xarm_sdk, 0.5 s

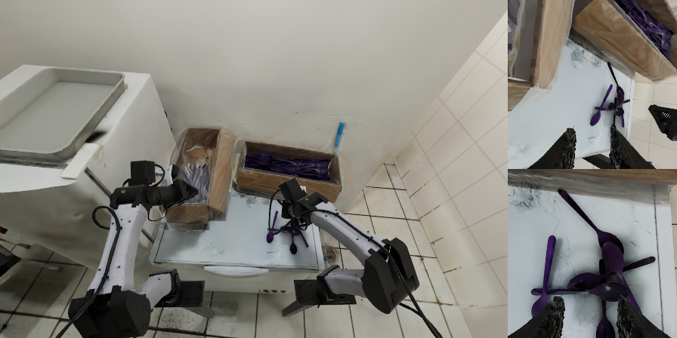R 271 -173 171, 42 -8 -90, -13 -99 2, 36. L 273 199 304, 48 -57 -66, 6 -73 68, 25. Camera -116 12 940, 62 -3 -79, -1 -100 3
right.set_servo_cartesian([271.1, -172.8, 171.0, 178.4, -25.5, -6.8])
right.set_gripper_position(330)
left.set_servo_cartesian([272.7, 199.0, 303.9, 134.3, -18.5, 23.0])
left.set_gripper_position(223)

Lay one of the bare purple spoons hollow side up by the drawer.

right.set_servo_cartesian([282.3, -134.3, 103.8, 178.7, -27.8, -14.3])
right.set_gripper_position(326)
left.set_servo_cartesian([270.0, 147.1, 298.5, 118.2, -8.9, 21.4])
left.set_gripper_position(218)
